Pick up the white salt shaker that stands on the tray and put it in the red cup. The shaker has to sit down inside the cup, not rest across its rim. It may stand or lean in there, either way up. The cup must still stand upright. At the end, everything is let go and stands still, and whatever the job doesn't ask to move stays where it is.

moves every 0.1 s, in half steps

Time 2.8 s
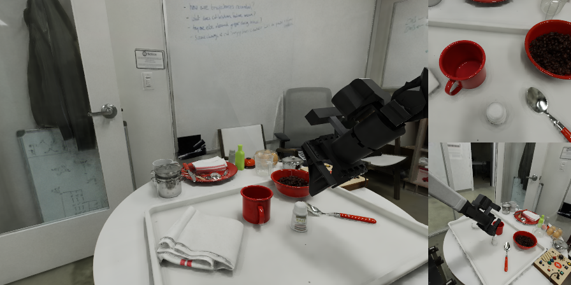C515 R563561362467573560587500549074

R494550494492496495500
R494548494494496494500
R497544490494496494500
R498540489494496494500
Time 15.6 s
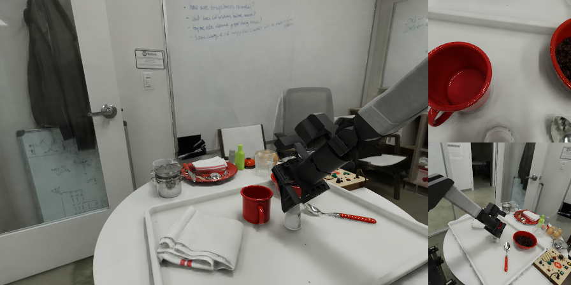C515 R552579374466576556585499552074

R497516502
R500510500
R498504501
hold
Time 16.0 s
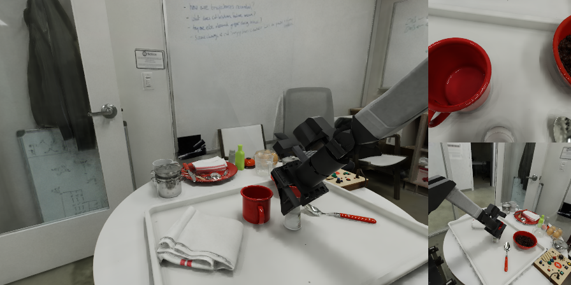C515 R552580374467576555585499552074

hold
hold
hold
hold
R502506499500500500460
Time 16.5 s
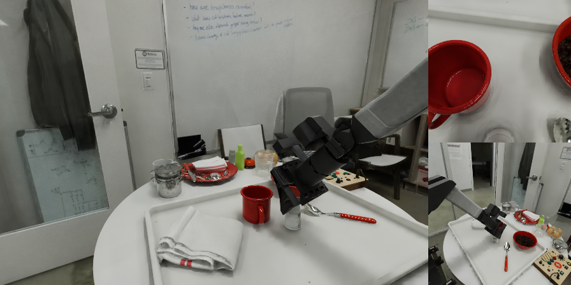C515 R552580374467576556585499552067

R502510499500500500460
R502510499500500500464
R500508500500500500486
R500506500500500500491
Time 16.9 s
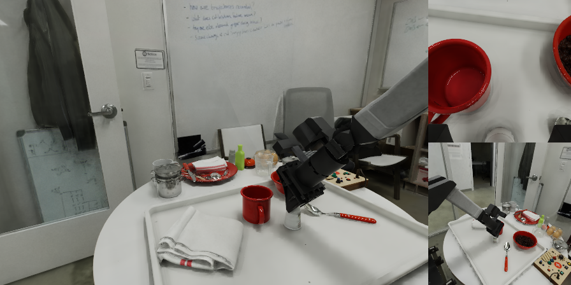C515 R552581374467576555585499552032

R500506500500500500492
R502506499500500500492
R502506499
R502508499
R501506497
R502506496
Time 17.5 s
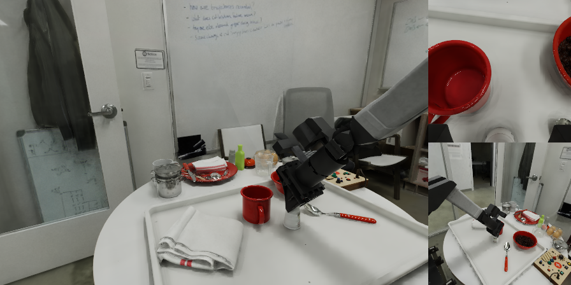C515 R552581374467576556585499552032

R502506496
R502506496
R502506496
R502506496
R502506496
R502506496
R502506496
R502506496
R502486496500500500490
R502466496503500501490
R501430497508500505490
R501396497511500507490
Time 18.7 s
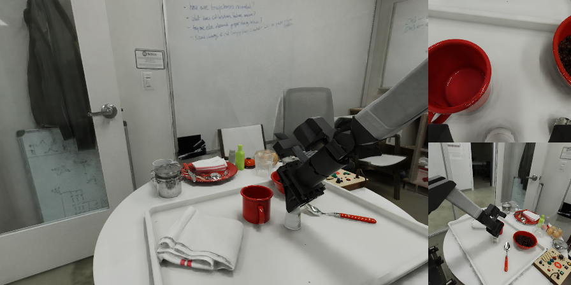C515 R552580373467576555585500552032

R494358501514498508490
R482320517520498511490
R478334527524498514490
R457338537523496515490
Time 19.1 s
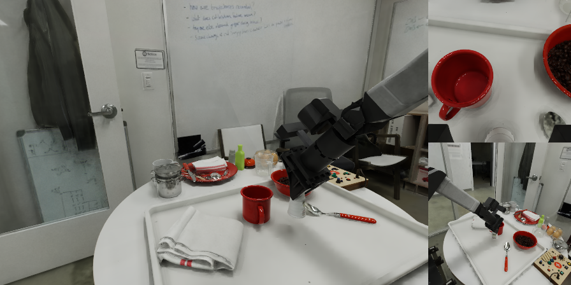C515 R553569372467576556585500552032

R442348539518494510490
R447368536518494510490
R430394543520492511490
R425434530513490506490
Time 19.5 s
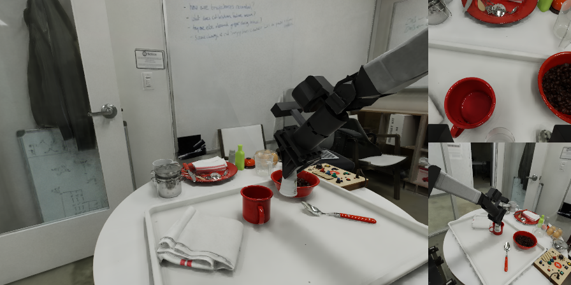C515 R548557378464573558585500553032

R418454530510490506490
R428470519508490505490
R444476515506492503490
R451470515506494503490
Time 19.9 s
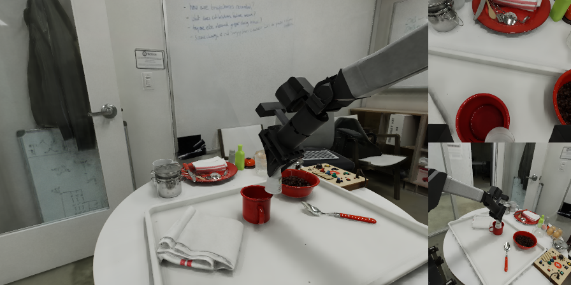C515 R540558382462573557583500555032

R454462516508494505490
R454458513509494507490
R457460509509494507490
R460462507508494505490
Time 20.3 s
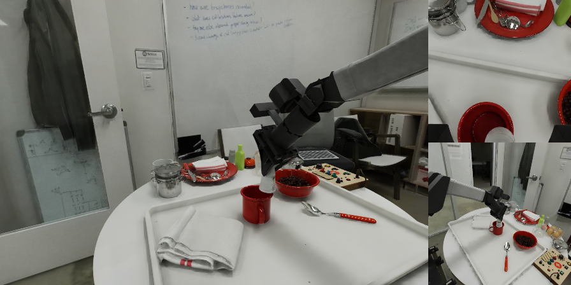C515 R536558384461572557583500556032

R460466507506494503490
R460466507508494505490
R465462504508496505490
R470460501508496505490
